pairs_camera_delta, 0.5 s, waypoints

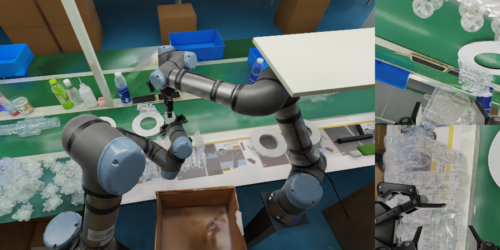R -95 -55 1036, 1 92 39, -22 -38 90, 56. L -86 -27 1047, -23 -39 89, -87 50 0, 65. Camera 960, 0 -63 -77

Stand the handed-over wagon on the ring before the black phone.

R: position x=+0 y=+10 z=+4 rotation rx=+0.1 ry=-0.1 rz=+0.0 grip=-1 | L: position x=+0 y=+0 z=+0 rotation rx=+0.1 ry=+0.0 rz=+0.1 grip=-40
